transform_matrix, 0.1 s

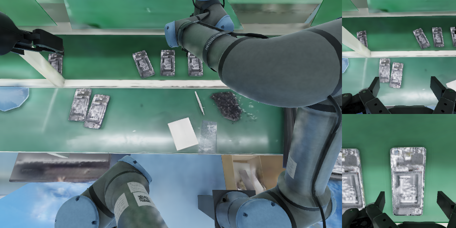R 689 -117 46, -1 0 -100, 1 -100 0, 87. L 375 303 418, 47 2 -88, 1 -100 -2, 88. Camera 76 -4 749, 39 1 -92, 1 -100 -1
right matrix: 1.000 0.006 -0.005 0.689 0.006 -1.000 -0.002 -0.117 -0.005 0.002 -1.000 0.046; gripper: 0.087
left matrix: 0.881 0.009 0.473 0.375 0.000 -1.000 0.018 0.303 0.473 -0.015 -0.881 0.418; gripper: 0.088

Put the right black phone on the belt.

right matrix: 1.000 0.008 -0.003 0.689 0.008 -1.000 -0.001 -0.117 -0.003 0.001 -1.000 0.081; gripper: 0.088
